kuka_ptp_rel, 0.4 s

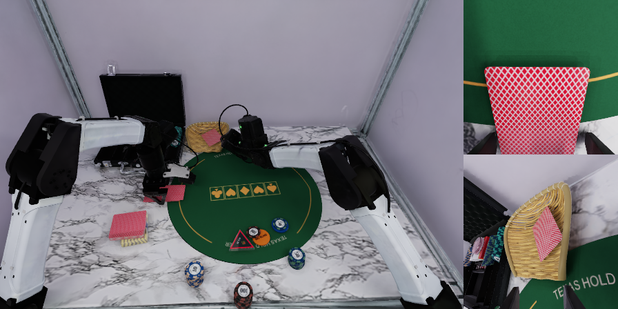R joints 37 146 111 10 3 49, 565 7 78, 77 50 -40, 12 -72 -68, 35. L joints -26 128 98 -59 4 63, 382 208 10, 0 -6 -100, -100 -3 0, 75. Camera -160 -6 637, 76 0 -65, 0 -100 1

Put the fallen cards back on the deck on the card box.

R: GRIP(36.0)
L: PTP_REL {A1 0.01, A2 -0.34, A3 -0.53, A4 0.20, A5 0.03, A6 0.01}
L: GRIP(76.5)
